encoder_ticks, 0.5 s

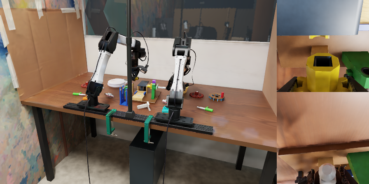R joints 2 120 86 -57 -34 90, 379 -138 76, -6 55 -83, -100 -3 5, 20. L joints -20 116 98 -74 1 67, 361 119 125, -2 1 -100, -100 -5 2, 44. Camera -982 -405 575, 88 32 -36, 34 -94 0
2076,3414,3027,1394,1657,3076,20,1818,3367,3167,1208,2058,2811,44

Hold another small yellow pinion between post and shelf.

2076,3414,3027,1394,1657,3076,0,1816,3367,3154,1227,2043,2795,0
